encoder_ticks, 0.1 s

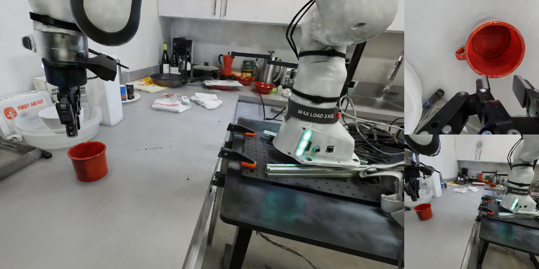R joints 6 27 14 -120 -18 152 0, 571 213 144, 11 2 -99, -55 84 -5, 36. Camera 179 567 373, 17 -87 -45, -97 -23 7
2112,2352,2209,678,1848,3777,2045,36

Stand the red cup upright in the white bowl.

2095,2324,2230,633,1872,3791,2026,36
